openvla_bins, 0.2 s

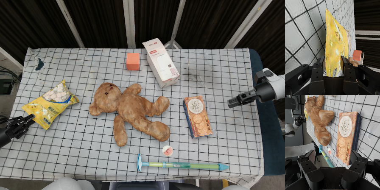R 384 39 734, -85 38 38, 48 23 85, 75. L -526 117 792, 54 -48 69, 29 -67 -69, 32. Camera 841, 1 -37 -93

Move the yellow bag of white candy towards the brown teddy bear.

128 128 128 128 128 128 224 126 131 128 128 130 127 163
